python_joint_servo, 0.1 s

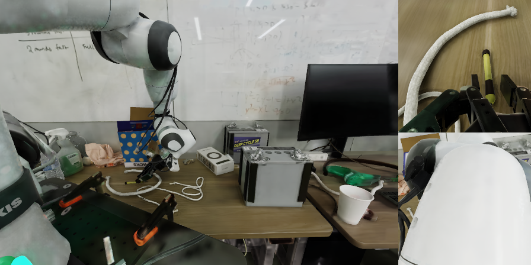R joints 6 76 10 -81 45 123 28, 477 296 28, -44 65 -62, 83 56 1, 33. Camera -10 -283 492, 85 43 -31, 44 -90 -1
arm.servo_j([0.107, 1.334, 0.172, -1.419, 0.792, 2.155, 0.487])
arm.gripper.move(0.033)

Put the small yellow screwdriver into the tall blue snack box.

arm.servo_j([0.114, 1.386, 0.168, -1.360, 0.789, 2.148, 0.507])
arm.gripper.move(0.034)
